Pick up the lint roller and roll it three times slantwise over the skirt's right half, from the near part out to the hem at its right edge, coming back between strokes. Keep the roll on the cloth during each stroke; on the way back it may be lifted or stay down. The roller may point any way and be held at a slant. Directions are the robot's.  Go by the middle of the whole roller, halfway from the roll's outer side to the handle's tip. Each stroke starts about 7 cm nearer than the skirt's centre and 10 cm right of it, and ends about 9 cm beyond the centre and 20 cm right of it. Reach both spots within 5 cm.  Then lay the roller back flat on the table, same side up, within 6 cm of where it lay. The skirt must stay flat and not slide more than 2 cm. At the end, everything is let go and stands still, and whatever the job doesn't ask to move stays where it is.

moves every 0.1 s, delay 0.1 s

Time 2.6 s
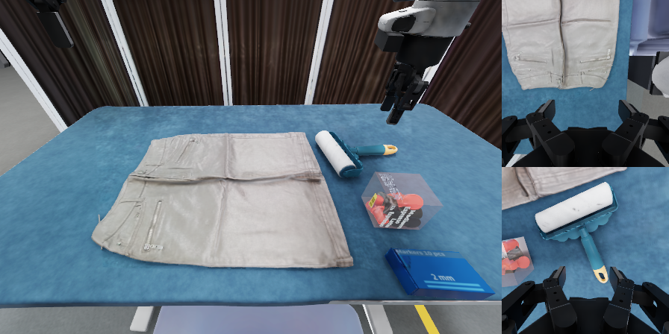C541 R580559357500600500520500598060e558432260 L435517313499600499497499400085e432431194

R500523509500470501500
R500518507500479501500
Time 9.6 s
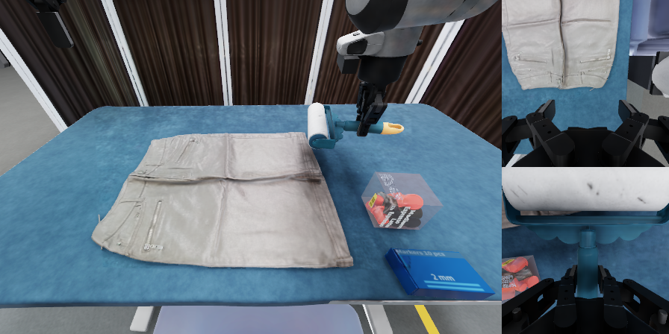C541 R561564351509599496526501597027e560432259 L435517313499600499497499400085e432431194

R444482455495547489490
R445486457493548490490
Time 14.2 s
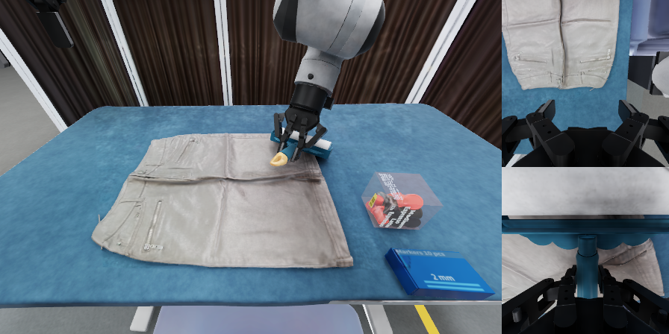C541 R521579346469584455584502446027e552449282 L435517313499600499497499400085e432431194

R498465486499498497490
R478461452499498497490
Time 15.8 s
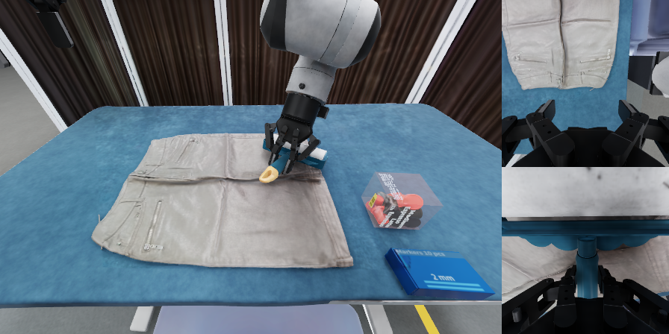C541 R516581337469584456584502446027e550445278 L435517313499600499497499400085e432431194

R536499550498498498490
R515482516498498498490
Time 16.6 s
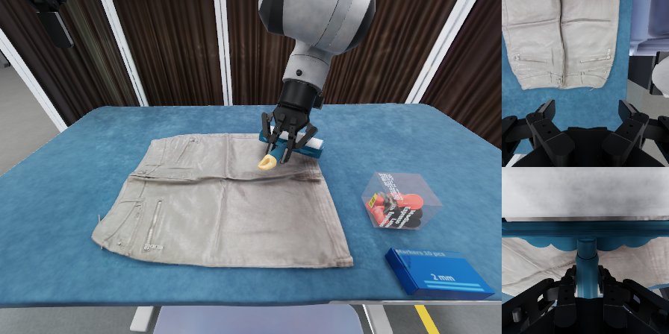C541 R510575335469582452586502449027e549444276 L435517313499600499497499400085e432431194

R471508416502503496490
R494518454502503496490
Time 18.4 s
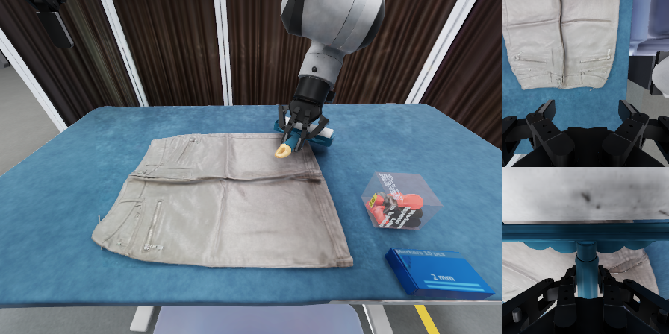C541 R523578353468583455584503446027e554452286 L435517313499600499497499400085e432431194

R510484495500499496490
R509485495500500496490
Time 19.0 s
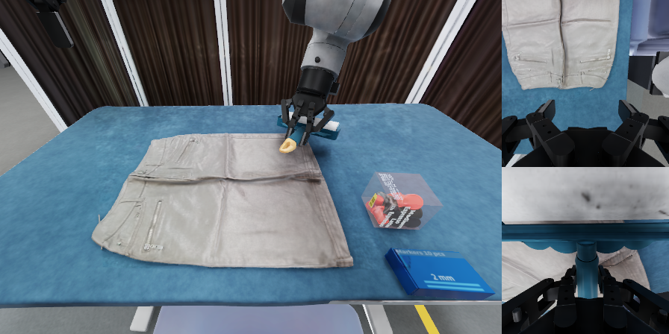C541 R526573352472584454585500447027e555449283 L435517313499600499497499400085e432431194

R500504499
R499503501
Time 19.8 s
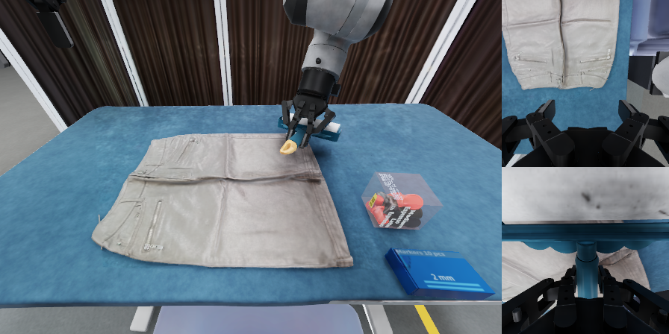C541 R526574351472584454585499447027e555449283 L435517313499600499497499400085e432431194

R500502502
R500502502
R500502502
R500502502
R500502502
R500501502
hold
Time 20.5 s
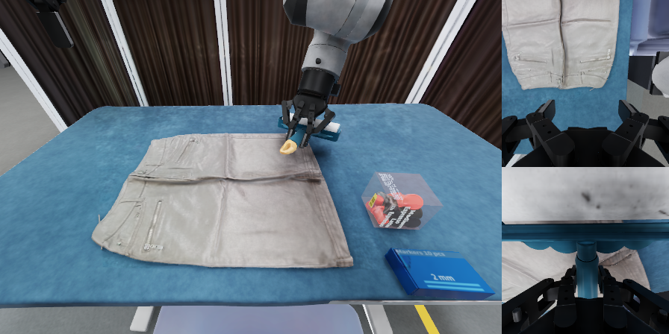C541 R526574351471584454585500447027e555449283 L435517313499600499497499400085e432431194

hold
hold
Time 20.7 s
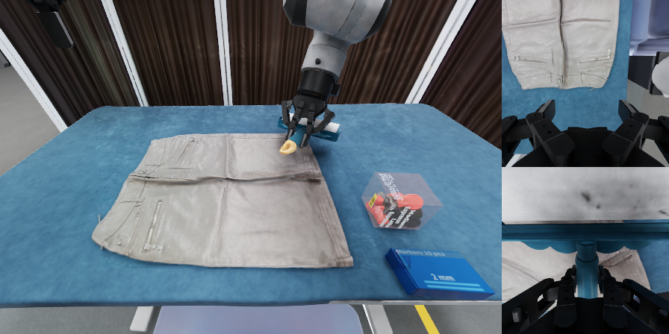C541 R526574351471584454585500447027e555450283 L435517313499600499497499400085e432431194

hold
hold
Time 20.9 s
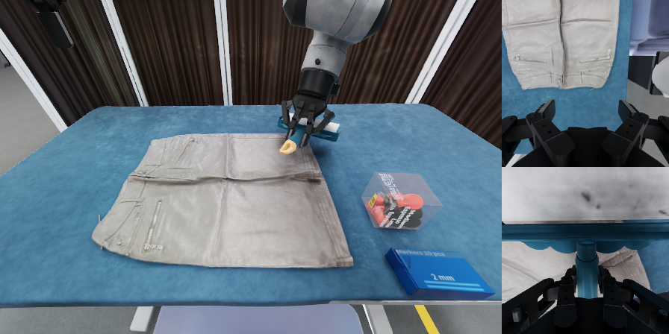C541 R526574352471584454585500447027e555450283 L435517313499600499497499400085e432431194

hold
R502498499500497500490
R503496499500495500490
R509494500501488500490
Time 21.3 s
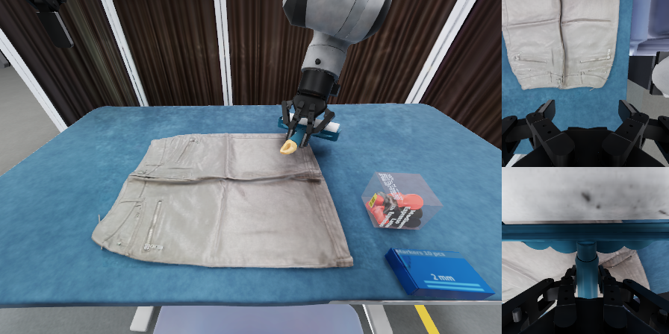C541 R526574352472584454585499447027e555450283 L435517313499600499497499400085e432431194

R513492500501482501490
R521492502501473502490
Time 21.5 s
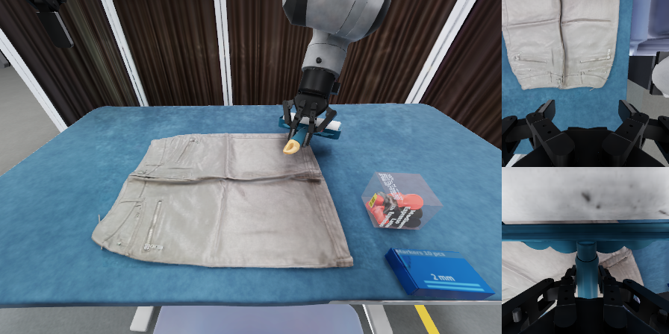C541 R528573352476585453588498452027e555450283 L435517313499600499497499400085e432431194

R527493503501466502490
R533495505501460503490
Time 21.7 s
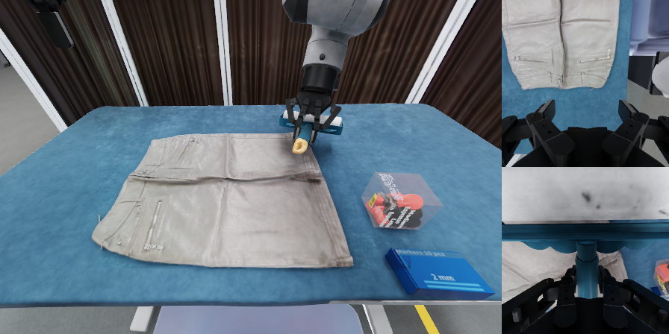C541 R532572352483585450593498464027e555450284 L435517313499600499497499400085e432431194

R537497507501456503490
R538498507501454503490
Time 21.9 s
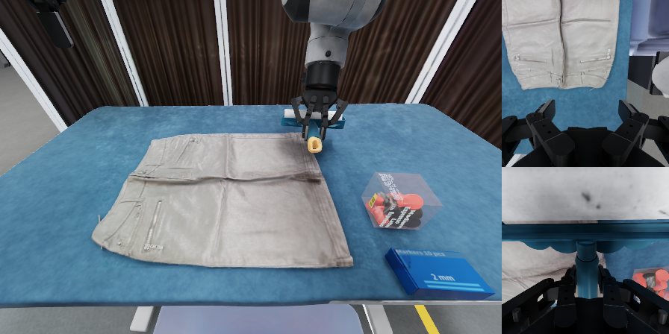C541 R536571352490586449598498479027e555450284 L435517313499600499497499400085e432431194

R538499507501453503490
R538499505500452504490
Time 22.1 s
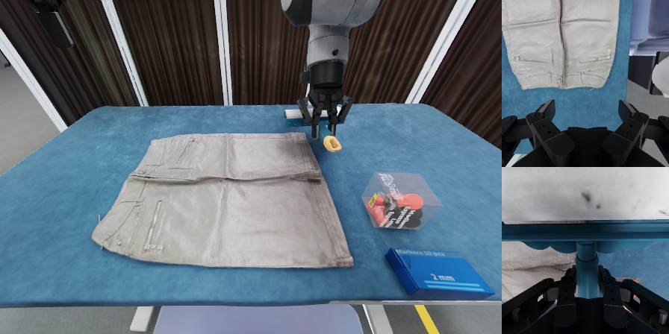C541 R543571354502586449600499502027e555451285 L435517313499600499497499400085e432431194

R538500505500452504490
R538502504501452505490
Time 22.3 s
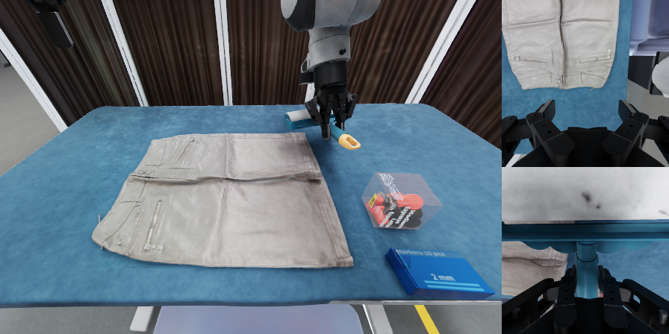C541 R551571356517586452595499532027e555451285 L435517313499600499497499400085e432431194

R539503502501452505490
R540502497500452505490
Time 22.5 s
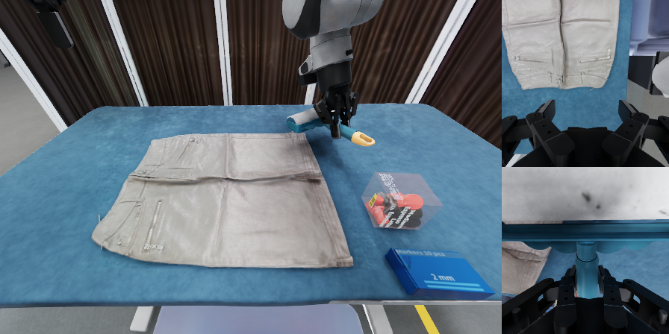C541 R556572358525587457587499549027e555451285 L435517313499600499497499400085e432431194

R540500494500451505490
R539500492499451505490
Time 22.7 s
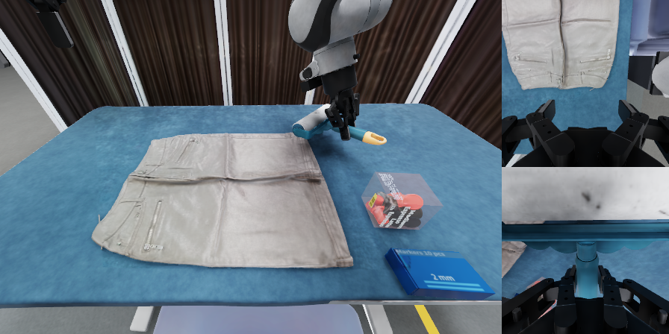C541 R564574361535587466568500573027e556450284 L435517313499600499497499400085e432431194

R537501491499451505490
R532503489499454504490
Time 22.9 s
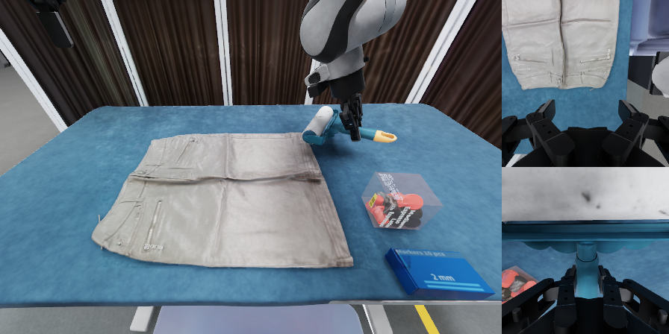C541 R571576362541588476548501588027e558448282 L435517313499600499497499400085e432431194

R527506488498457504490
R518507487498463504490
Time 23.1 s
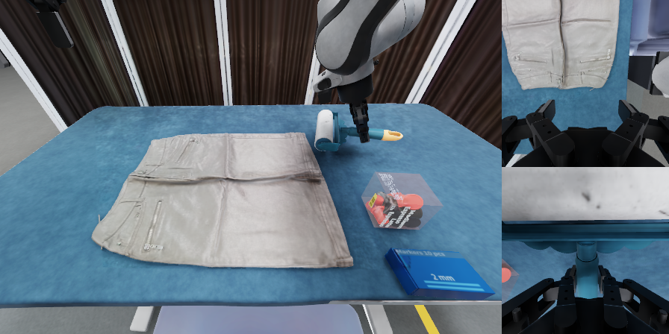C541 R576578363544589486526502597027e560446280 L435517313499600499497499400085e432431194

R512507487498468503490
R506504488498477502490
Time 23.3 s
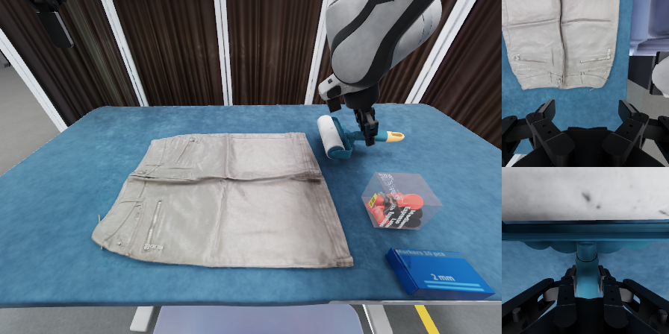C541 R579580363545589494508503600027e562445279 L435517313499600499497499400085e432431194

R502500488499483502490
R500502489499489501490
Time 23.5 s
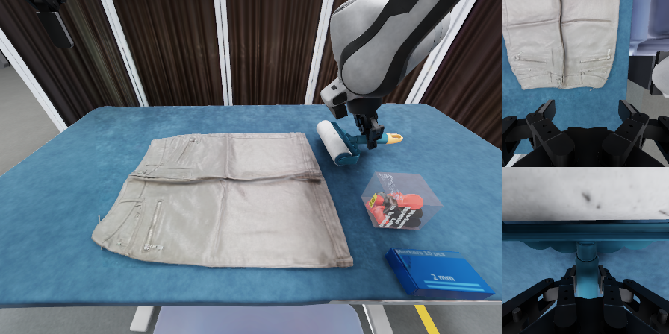C541 R580582362545590498497503600027e563445279 L435517313499600499497499400085e432431194

R500505490499493501490
R501507490499496501490
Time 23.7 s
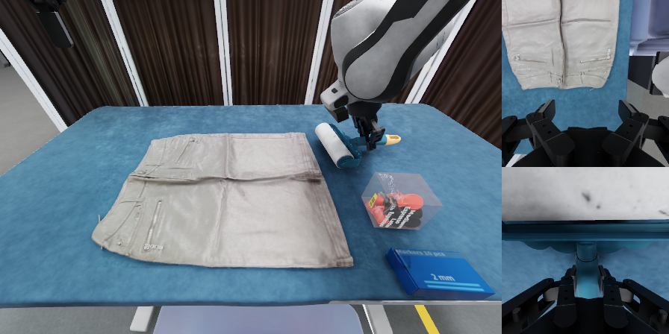C541 R580583362544590500493503600027e563445279 L435517313499600499497499400085e432431194

R502510491499497501490
R502510492500497501490
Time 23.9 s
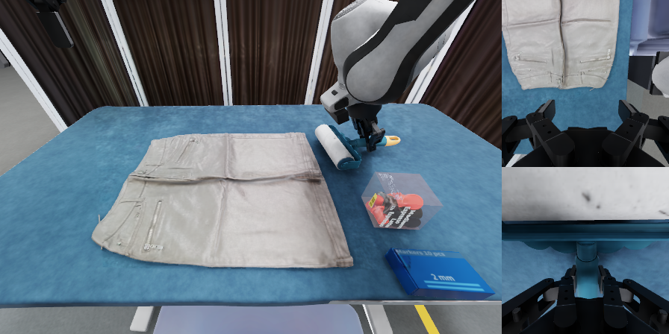C541 R580584361544590500492504600027e563445279 L435517313499600499497499400085e432431194

R501511493
R501509493
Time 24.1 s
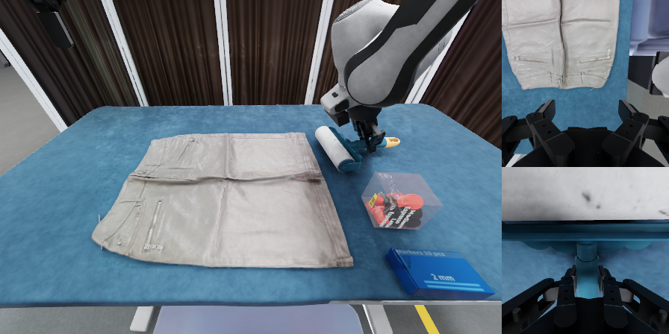C541 R580585361544590501491504599027e563446279 L435517313499600499497499400085e432431194

R500507494
R500505494
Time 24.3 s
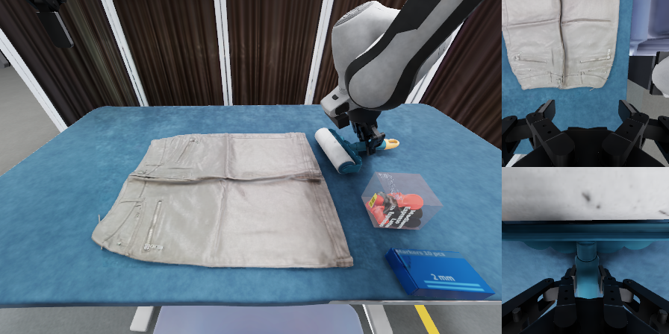C541 R580586361544590501490504599027e563446280 L435517313499600499497499400085e432431194

R500503495
R500502495
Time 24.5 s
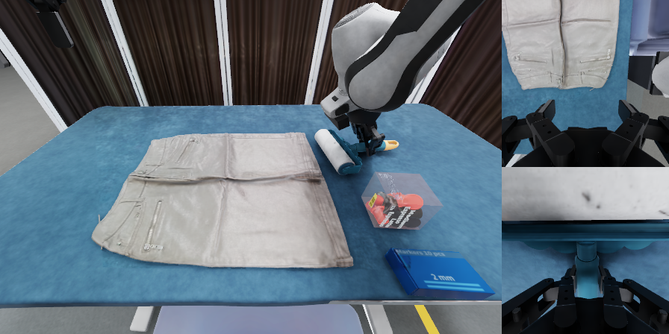C541 R580587361544590501490504599027e563447280 L435517313499600499497499400085e432431194

R500501495
R500501495
R500501495
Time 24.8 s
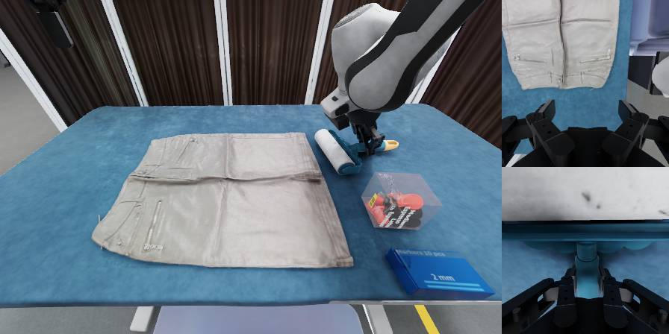C541 R580587361544590501490504599027e563447280 L435517313499600499497499400085e432431194

R500501495
R500500495
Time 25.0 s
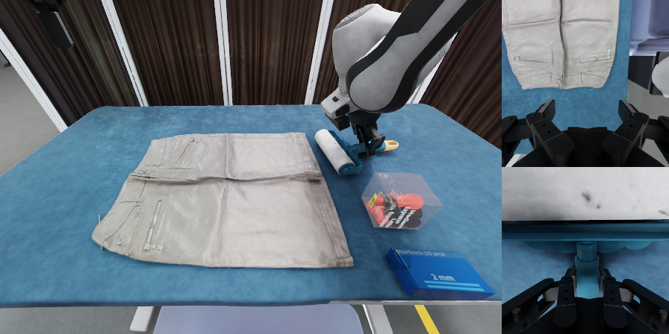C541 R580587361543590502489503599027e563447280 L435517313499600499497499400085e432431194

R500499495
R500499495
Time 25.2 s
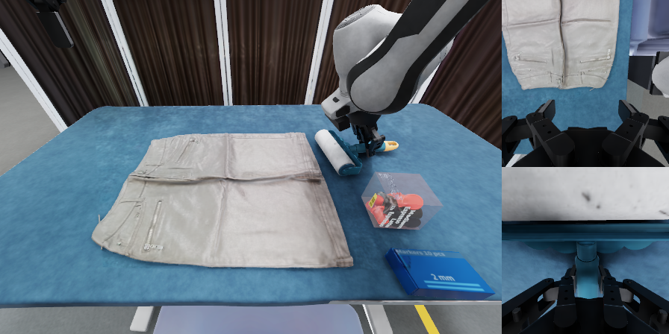C541 R580588361543590502489503599027e563447280 L435517313499600499497499400085e432431194

R500499495
R500499495
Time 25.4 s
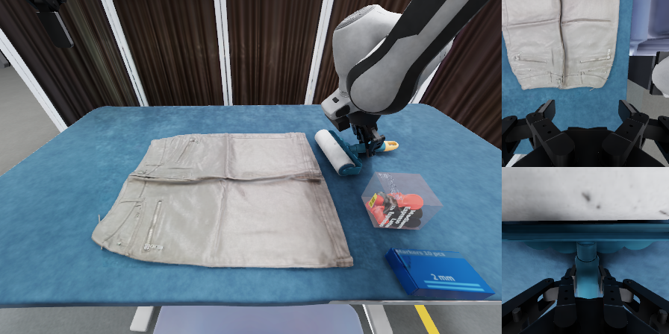C541 R580588361543590502489503599027e563447280 L435517313499600499497499400085e432431194

R500499495
R500499496
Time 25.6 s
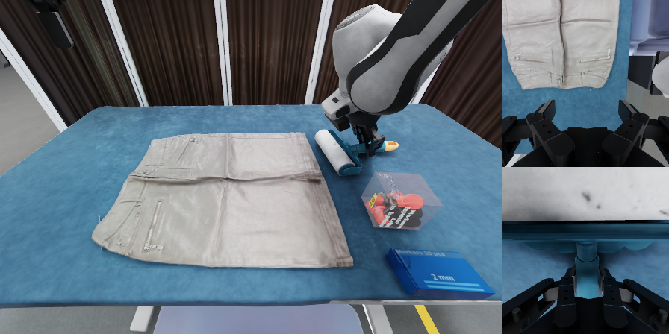C541 R580588360544590502489503599027e563446280 L435517313499600499497499400085e432431194

R500499497
hold
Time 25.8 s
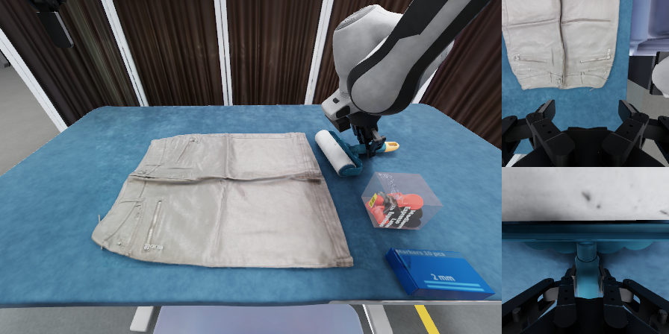C541 R580588360544590502489503599027e563446280 L435517313499600499497499400085e432431194

hold
hold
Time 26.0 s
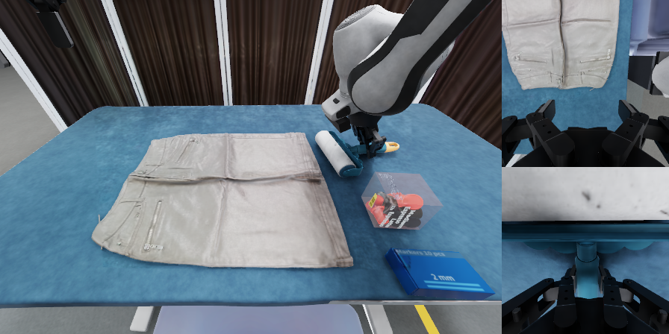C541 R580588359544590502489503599027e563446280 L435517313499600499497499400085e432431194

hold
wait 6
R500499501500500500533
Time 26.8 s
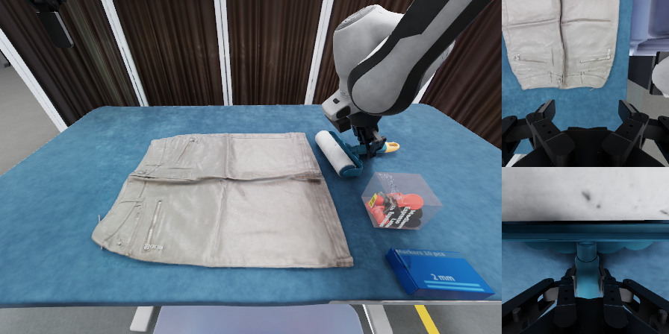C541 R580588359544590502489504599027e563446280 L435517313499600499497499400085e432431194

R500499501500500500533
R500499501500500500533
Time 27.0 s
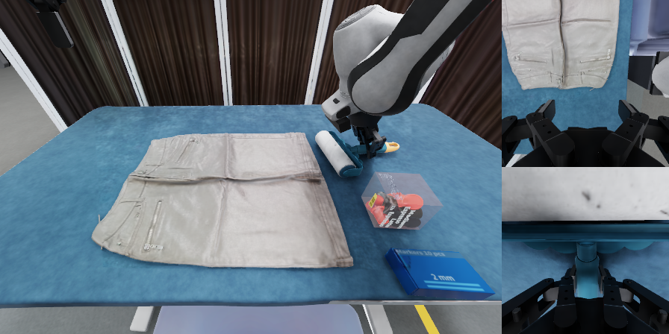C541 R580588359544590502489504599030e563446280 L435517313499600499497499400085e432431194

R500499501500500500526
R500499502500500500513
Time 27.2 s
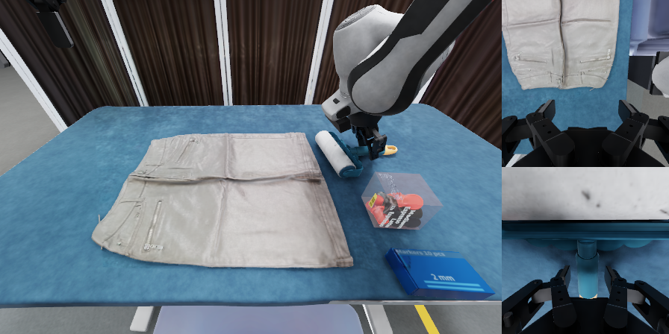C541 R580588359544590502489504599053e563446279 L435517313499600499497499400085e432431194

hold
hold
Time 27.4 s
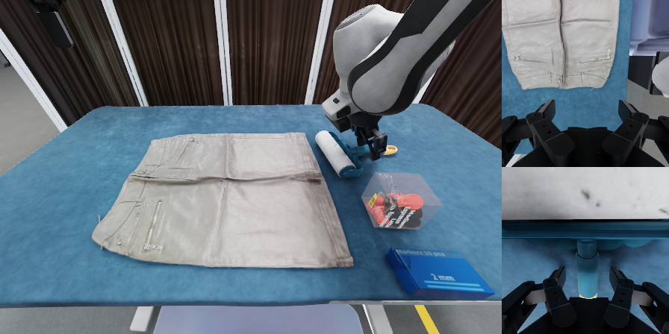C541 R580587359544590502489504599060e563446279 L435517313499600499497499400085e432431194

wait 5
R497491501
R495482500
R490461500
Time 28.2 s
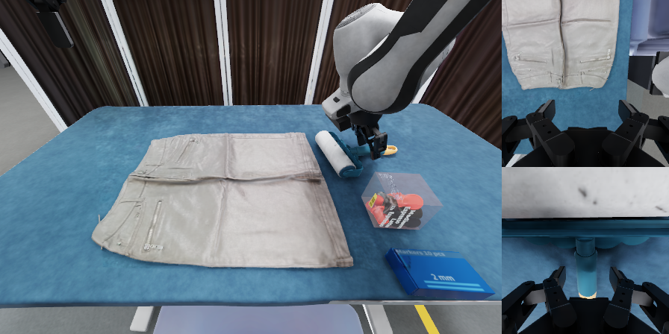C541 R580586360544590502490503599060e563445279 L435517313499600499497499400085e432431194

R486442499
R484434497
